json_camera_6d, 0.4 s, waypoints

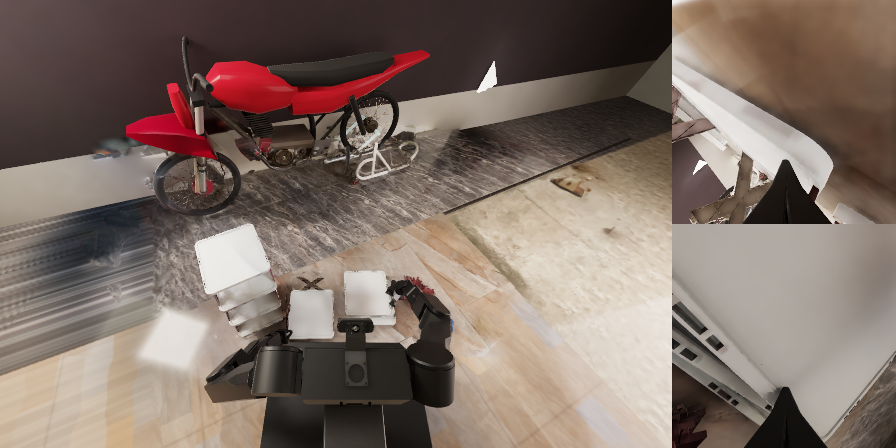R 294 389 1450, -51 35 79, -74 -65 -19, 0. L -238 571 1332, 55 6 84, -81 28 51, 0. Camera 1420, 2 -64 -77
{"right": {"position": [0.294, 0.389, 1.450], "rotation": [-0.447, 0.676, -0.586, -0.735, -0.651, -0.190], "gripper": 0.000}, "left": {"position": [-0.238, 0.571, 1.332], "rotation": [0.208, 0.957, -0.201, -0.811, 0.283, 0.512], "gripper": 0.000}}

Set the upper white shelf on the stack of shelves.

{"right": {"position": [0.291, 0.381, 1.444], "rotation": [-0.451, 0.674, -0.585, -0.735, -0.653, -0.186], "gripper": 0.013}, "left": {"position": [-0.240, 0.575, 1.332], "rotation": [0.199, 0.955, -0.219, -0.816, 0.286, 0.502], "gripper": 0.000}}
